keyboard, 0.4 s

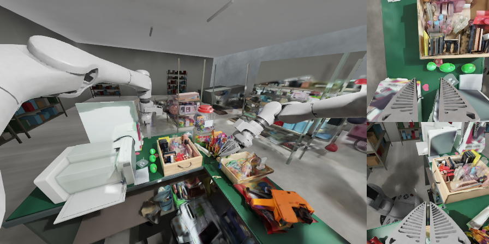R 228 391 447, -67 74 -10, -14 1 99, 5. L -225 381 620, -5 99 13, 33 14 -93, 57. Base. Camera 566, 2 41 91, 100 -4 0

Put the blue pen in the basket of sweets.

R> d8 r45 w7 i2 l7 x5 L> z2
